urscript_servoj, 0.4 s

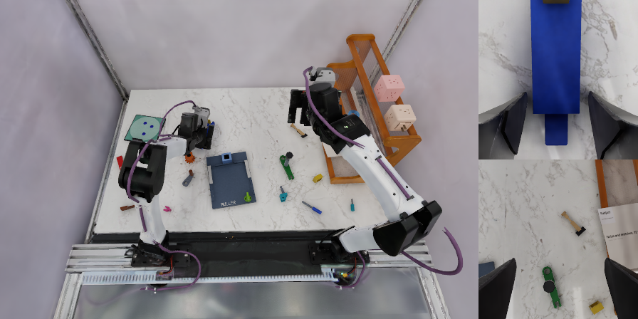R joints 26 80 86 -38 26 15, 375 -185 313, 88 -3 -47, -3 -100 0, 86. L joints -13 114 65 5 3 2, 470 187 19, 69 -21 -69, -29 -96 1, 60. Camera -167 28 953, 50 0 -87, -1 -100 -1
servoj([0.4601, 1.3974, 1.5074, -0.6653, 0.4559, 0.2536]) # right
rq_move(0) # right
servoj([-0.2330, 1.9820, 1.1311, 0.0924, 0.0500, 0.0424]) # left
rq_move(77) # left

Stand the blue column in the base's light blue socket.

servoj([-0.2345, 1.9866, 1.1521, 0.1176, 0.0477, 0.0427]) # left
rq_move(76) # left
